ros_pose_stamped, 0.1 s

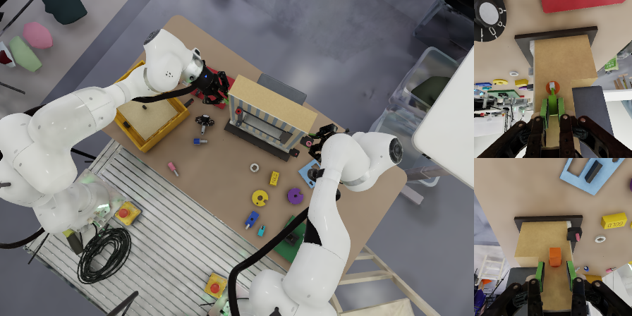R 684 -192 160, -8 52 -85, -99 -16 0, 32. L 635 136 166, 11 -70 -70, 99 16 0, 12. Camera 361 -111 1267, 11 8 -99, 59 -81 0
right_pose: {position: {x: 0.6841, y: -0.1922, z: 0.1601}, orientation: {x: -0.733, y: 0.624, z: 0.207, w: 0.176}}
right_gripper: {position: 0.0324}
left_pose: {position: {x: 0.6347, y: 0.1361, z: 0.1656}, orientation: {x: 0.598, y: 0.701, z: -0.251, w: 0.295}}
left_gripper: {position: 0.0123}

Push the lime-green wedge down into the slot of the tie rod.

right_pose: {position: {x: 0.6840, y: -0.1920, z: 0.1602}, orientation: {x: -0.733, y: 0.624, z: 0.207, w: 0.176}}
left_pose: {position: {x: 0.6353, y: 0.1356, z: 0.1632}, orientation: {x: 0.598, y: 0.702, z: -0.250, w: 0.295}}
left_gripper: {position: 0.0000}
